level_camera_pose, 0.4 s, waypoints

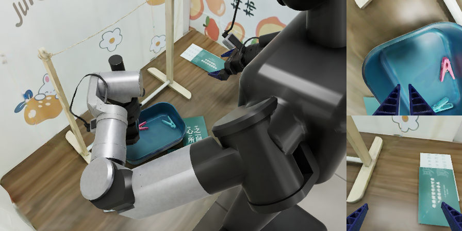R 161 823 763, -68 60 43, 53 -2 85, 103. L -126 839 455, 0 100 0, -15 0 99, 14. Camera 929, 0 84 54, 100 0 0
R540706441432560543553498585103 L468710364500600500485500599014

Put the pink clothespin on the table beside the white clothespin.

L476711386500600500486500599012
